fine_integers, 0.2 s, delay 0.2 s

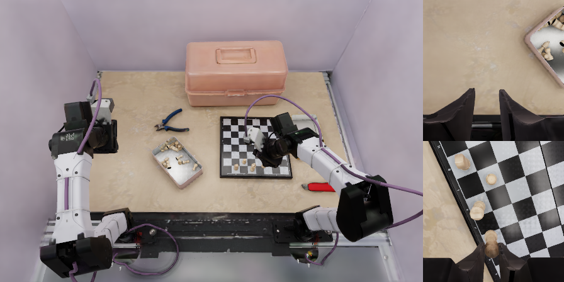R 236 -186 88, 19 41 -89, 93 -37 3, 15. L 233 336 224, 58 1 -82, 0 -100 -2, 29. Camera -162 13 956, 49 0 -87, -1 -100 0
23598,-18588,8819,-23485,-16028,-5828,1514,23314,33551,22387,-29822,117,-9441,2912

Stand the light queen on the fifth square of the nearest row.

23296,-17768,6937,-22930,-15953,-6084,0,23312,33551,22383,-29819,113,-9445,2918
